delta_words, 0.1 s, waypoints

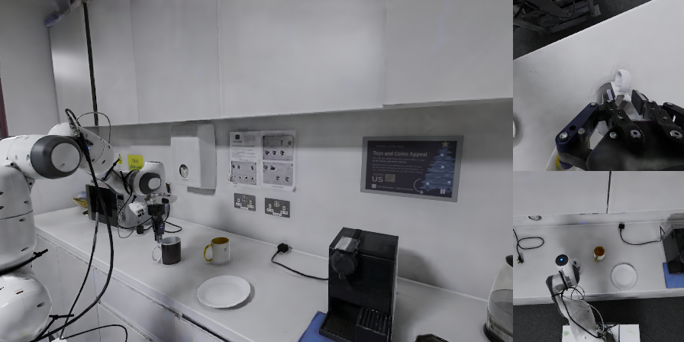R -436 444 1060, -1 100 -2, -59 1 81, 35. Camera 562, 0 14 99, 100 1 0

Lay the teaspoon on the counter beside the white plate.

R right 2 down 6 near 1 tipaway 1 ccw 1 close 35
